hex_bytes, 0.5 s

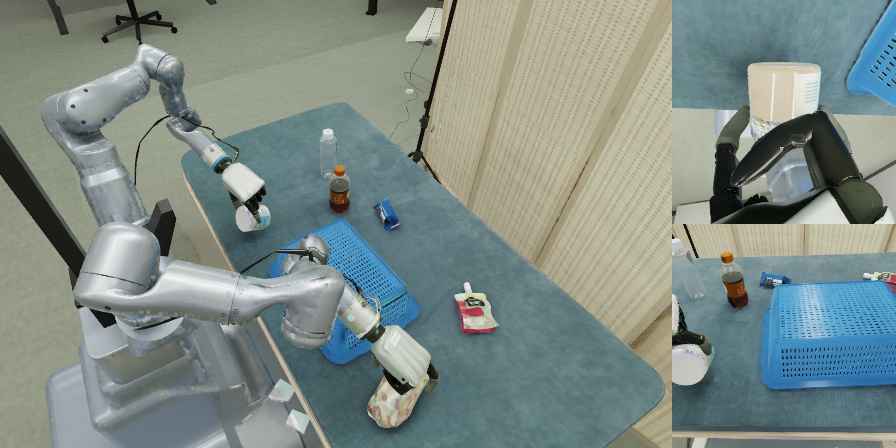R 129 839 366, 19 93 32, 87 0 -50, 97, tips -41 74 134, -48 160 139, -44 86 82, -52 85 64, -65 83 51. L -240 861 834, -13 89 -43, 72 -21 -66, 67, tips 30 80 128, 51 138 142, 48 82 96, 54 78 73, 64 80 57. Camera 946, 0 73 68, 100 0 0

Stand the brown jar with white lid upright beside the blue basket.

80080080080080080001680080080080080080080080080080080080080080080089387A7F744F51442EC84800800800800800800800800800800800800800800800
